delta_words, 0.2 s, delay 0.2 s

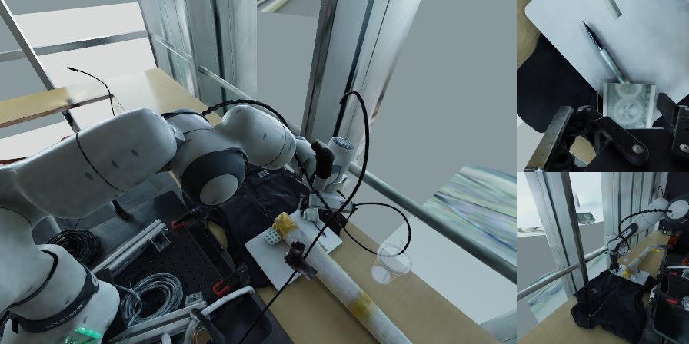R 206 772 560, -14 99 -6, -99 -13 8, 75. Camera 804, 0 69 72, 100 0 0

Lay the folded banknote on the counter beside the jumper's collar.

R up 3 tipaway 0 close 28
